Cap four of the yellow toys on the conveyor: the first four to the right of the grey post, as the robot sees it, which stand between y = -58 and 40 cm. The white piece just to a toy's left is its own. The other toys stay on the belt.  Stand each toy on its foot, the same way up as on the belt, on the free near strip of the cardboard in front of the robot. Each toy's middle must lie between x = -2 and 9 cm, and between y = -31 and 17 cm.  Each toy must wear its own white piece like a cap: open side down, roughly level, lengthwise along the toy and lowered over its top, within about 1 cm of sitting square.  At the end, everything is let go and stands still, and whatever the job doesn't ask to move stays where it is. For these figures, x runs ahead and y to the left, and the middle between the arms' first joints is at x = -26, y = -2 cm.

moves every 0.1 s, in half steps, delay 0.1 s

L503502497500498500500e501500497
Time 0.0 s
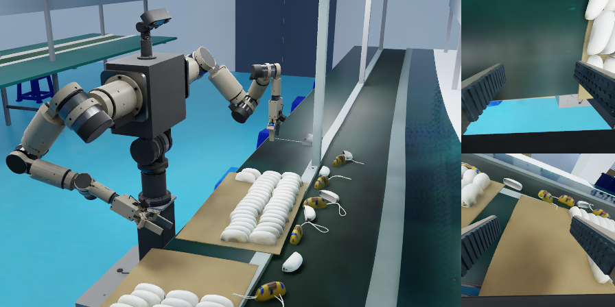C520 R452691591587538469478472406077e323651641 L547685793501600499462499407077e519650830

L512506485498490501500e500502489
L522514471496478499500e501502480
L532520459497470497500e501504472
L539526450497464497500e501502461
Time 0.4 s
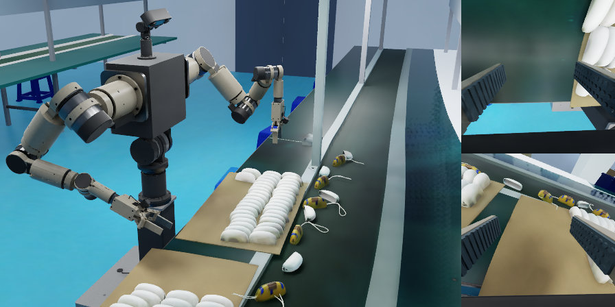C520 R452691591587538469478472406077e323651641 L550688788501600497474498403077e519650827

L548532445497458497500e501502455
L554538444498454494500e501500449
L558542441499454492500e497500444
L563542444502454489500e497496437
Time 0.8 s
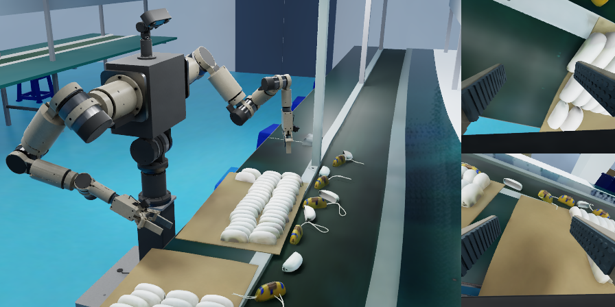C520 R452691591587538469478472406077e323651641 L562696776507600497508496400077e519651817

L564542447505454485500e496494436
L563538450506458481500e494492434
L560534455507462478500e490490436
L555528459507468478500e490486438
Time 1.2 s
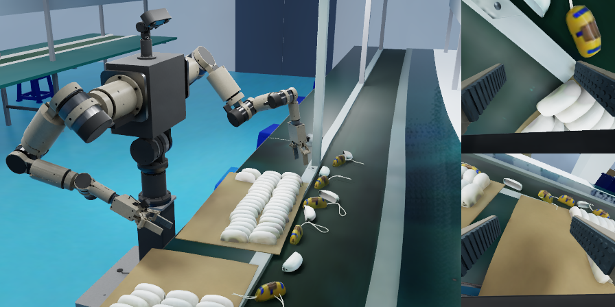C520 R452691591587538469478472406077e323651641 L577705765520598505541496409077e518649803

L551520458506474476500e487486441
L545512460506478475500e487486445
L542506462506484475500e486486450
L533502463505490477500e486486456
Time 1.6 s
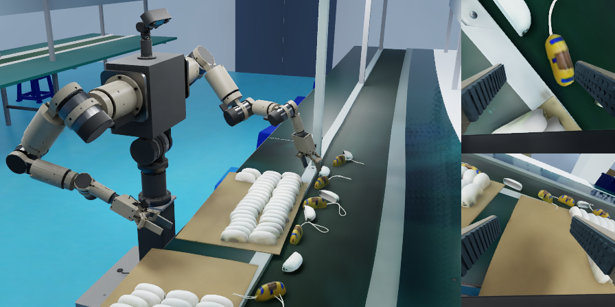C520 R452691591587538469478472406077e323651641 L588709756536592515557491418077e515646790

L528496466503494480500e487486462
L522494471503496484500e489488470
L513496478502498489500e493490479
L508498487502500493500e496496489
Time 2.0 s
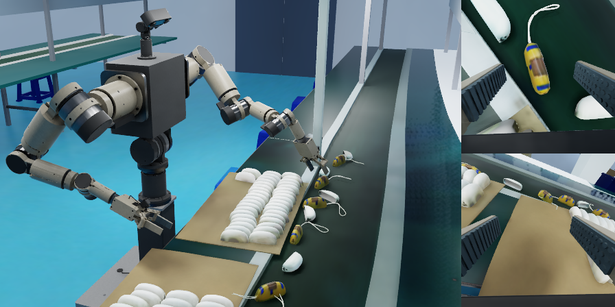C520 R452691591587538469478472406077e323651641 L594708749549585520559484421077e513643782

L502498495e499500496
hold
hold
hold
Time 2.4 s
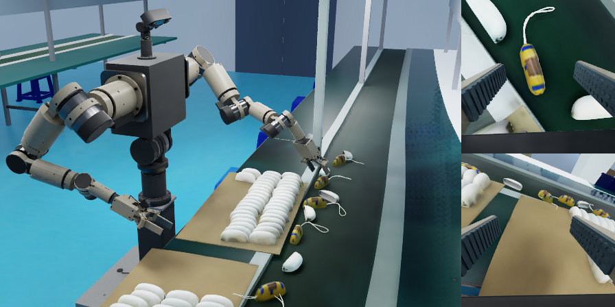C520 R452691591587538469478472406077e324652641 L595708749550584520559484421077e512643781

hold
R508500499503502497500e506508498
R529498498515506488500e520526495
R556496497529510479500e539550490
R582490496540512471500e560568483
R605480496551512465500e579578476
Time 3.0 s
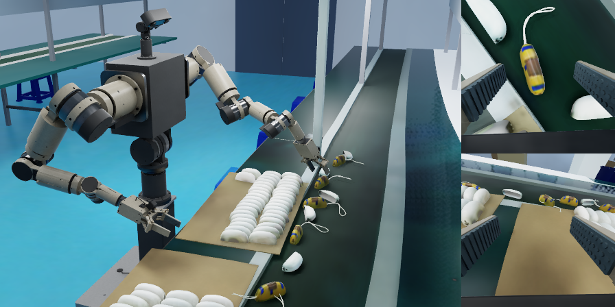C520 R460690590589533469470492405077e330659639 L595708749550584520558484421077e512643781

R622470497557510463500e596580472
R632458500561508461500e607574468
R630446502561504461500e613562466
R627436505557502463500e615550465
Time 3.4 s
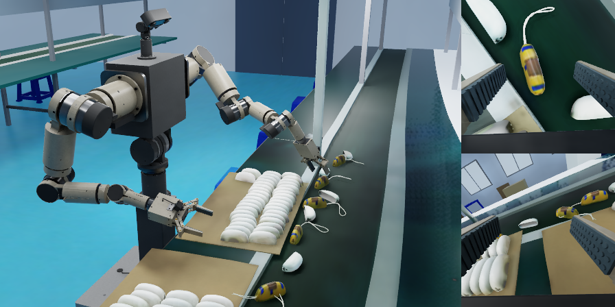C520 R487683590595519474468543415077e351675633 L595708749550584520558484420077e512643781

R615432508551500469500e607536466
R598436507542496474500e594524471
R570448507532496482500e571514479
R539468503517498490500e542506487
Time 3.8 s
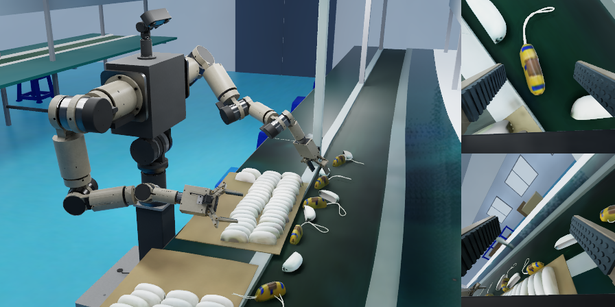C520 R510670592598507480482576438077e371682626 L595708749550584520558484420077e512643781

R515488501505498496500e513502495
hold
hold
hold
